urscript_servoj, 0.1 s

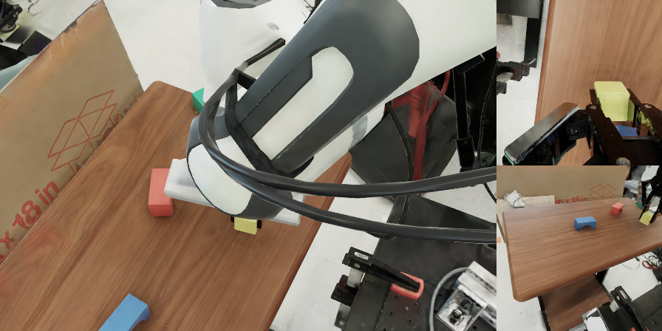R joints 7 19 -15 -136 11 154 60, 495 -75 49, -1 2 -100, 97 22 0, 29. Camera 299 291 707, 28 -53 -80, -88 -47 0
servoj([0.1186, 0.3264, -0.2535, -2.3766, 0.1886, 2.6819, 1.0478])
rq_move(170)

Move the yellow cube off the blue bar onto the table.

servoj([0.1212, 0.3449, -0.2569, -2.3776, 0.1802, 2.7047, 1.0497])
rq_move(255)
